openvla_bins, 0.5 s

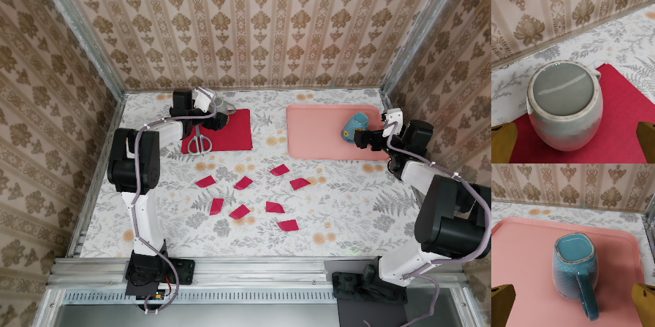R 422 -114 876, -15 -55 82, 98 -16 7, 92. L -121 -196 994, 48 -34 81, 84 45 -30, 93. Camera 851, -2 -50 -87

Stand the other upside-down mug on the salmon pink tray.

128 128 128 128 128 128 255 133 123 138 128 128 128 255
